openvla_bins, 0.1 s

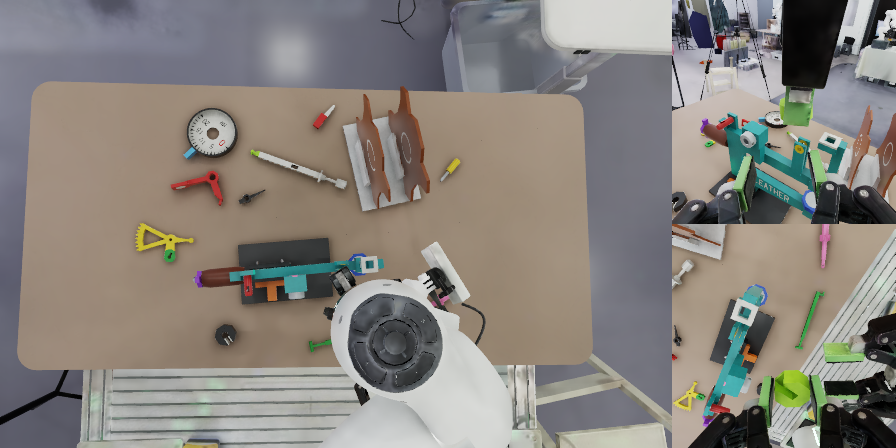R 37 128 684, -2 13 99, 53 84 -10, 32. L 52 177 720, -58 -79 19, 80 -60 -8, 46. Camera 1020, 6 -8 -99

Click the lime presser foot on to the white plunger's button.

127 129 132 127 127 125 1 128 128 129 129 127 128 145
